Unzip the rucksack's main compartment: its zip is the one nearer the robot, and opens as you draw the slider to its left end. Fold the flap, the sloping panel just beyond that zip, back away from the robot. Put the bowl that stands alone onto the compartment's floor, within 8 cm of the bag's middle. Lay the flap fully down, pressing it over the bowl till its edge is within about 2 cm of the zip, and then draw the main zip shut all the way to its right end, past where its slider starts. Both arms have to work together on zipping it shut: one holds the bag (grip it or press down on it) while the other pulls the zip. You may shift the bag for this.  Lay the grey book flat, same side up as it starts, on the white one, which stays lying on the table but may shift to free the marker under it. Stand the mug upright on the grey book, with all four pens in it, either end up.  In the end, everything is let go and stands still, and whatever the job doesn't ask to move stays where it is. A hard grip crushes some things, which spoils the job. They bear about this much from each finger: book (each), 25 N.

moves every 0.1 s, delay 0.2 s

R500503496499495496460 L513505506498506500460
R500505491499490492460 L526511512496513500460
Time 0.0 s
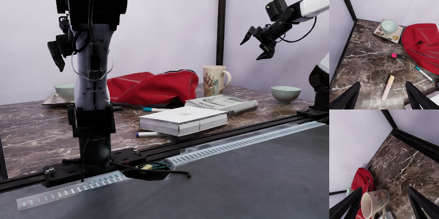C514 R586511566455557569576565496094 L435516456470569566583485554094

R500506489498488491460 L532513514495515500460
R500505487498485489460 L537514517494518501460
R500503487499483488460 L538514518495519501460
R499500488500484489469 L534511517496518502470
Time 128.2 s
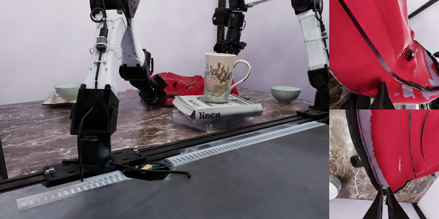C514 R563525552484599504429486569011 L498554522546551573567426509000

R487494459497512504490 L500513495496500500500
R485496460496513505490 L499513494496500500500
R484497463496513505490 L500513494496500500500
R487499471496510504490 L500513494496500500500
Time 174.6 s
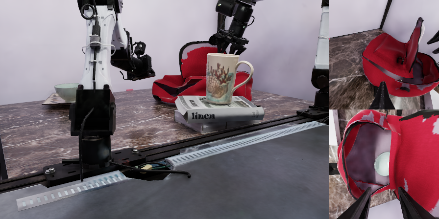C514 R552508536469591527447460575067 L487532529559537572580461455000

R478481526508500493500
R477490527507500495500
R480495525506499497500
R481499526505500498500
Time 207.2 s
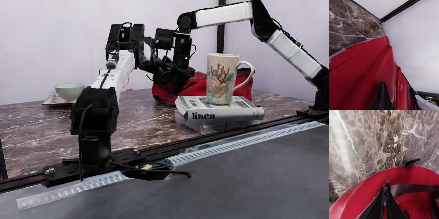C514 R509546516488598519441478578007 L513537559572533561548413491000

R524480481502499495494 L499512497495499501500
R523481483502498495494 L499512497495499501500
R523481484502498495494 L499512497495499501500
R521484487501498496494 L499512497496499501500
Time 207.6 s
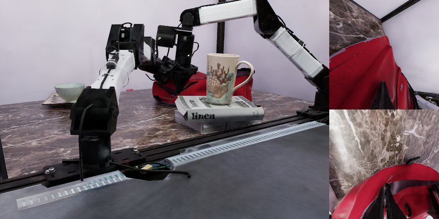C514 R511542512489597522442476578007 L513537559572533561548413491000

R519487489500498496494 L499512497495499501500
R516490492500498496494 L499512497495499501500
R515492493500498496494 L499512497495499501500
R515492493500498497494 L499512497496499501500
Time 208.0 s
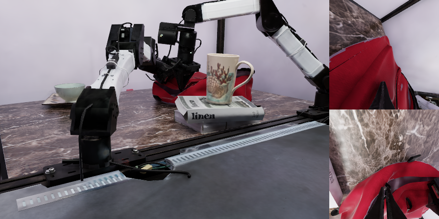C514 R513541511490597522441476577007 L513537559572533561548413491000

R515492494500498497494 L499512497495499501500
R513493494500499497494 L499512497495499501500
R509496497500499497494 L498512497495499501500
R506500500 L498512497495499501500
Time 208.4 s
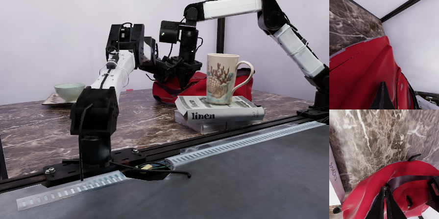C514 R515539509490597522440476577007 L513537559572533561548413491000

R504501501 L498512497495499501500
R503501501 L499512497495499501500
R503501501 L499512497495499501500
R503501501 L498512497495499501500
R503501501 L498512497495499501500
R502501501 L498512497495499501500
R502501501 L498512497495499501500
R502501501 L498512497495499501500
R502501501 L498512497495499501500
L498512497495499501500
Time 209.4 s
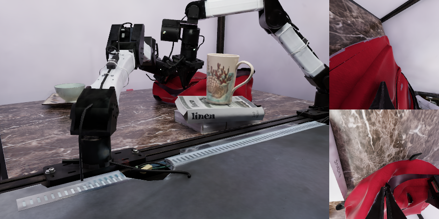C514 R516538509491597522440477576006 L513537559572533561548413491000

L498512497495499501500
L497512497495499501500
R505498499501501499494 L497512497495499500500
R509495498502501498494 L497512497495499501500
R513492496503501498494 L497512497495499501500
R516490495504501498494 L496512498495499501500
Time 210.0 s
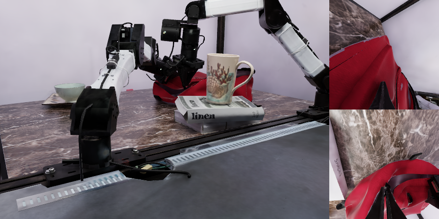C514 R517538509492597523439477576006 L514537559573533560548413491000

R518487494504502498495 L495512498495499500500
R519486493504502498495 L494512498495499500500
R519486493504502499495 L493512499495499500500
R520486493504501499495 L493512499495498501500
